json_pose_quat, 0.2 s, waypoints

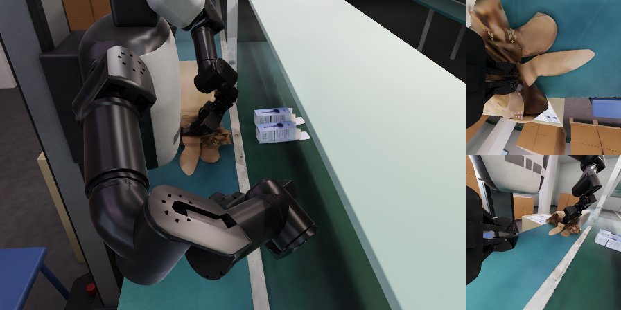R 175 -121 170, -42 78 -47, 39 -31 -87, 3. L 105 391 73, -55 33 -77, -77 16 62, 1. Camera 181 -809 818, 6 81 -58, 100 -7 0
{"right": {"position": [0.175, -0.121, 0.170], "rotation": [0.509, -0.806, -0.292, 0.077], "gripper": 0.003}, "left": {"position": [0.105, 0.391, 0.073], "rotation": [0.127, 0.565, -0.751, -0.317], "gripper": 0.001}}

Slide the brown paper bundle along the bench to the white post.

{"right": {"position": [0.175, -0.121, 0.169], "rotation": [0.509, -0.807, -0.291, 0.077]}, "left": {"position": [0.103, 0.406, 0.074], "rotation": [0.118, 0.576, -0.738, -0.330], "gripper": 0.004}}
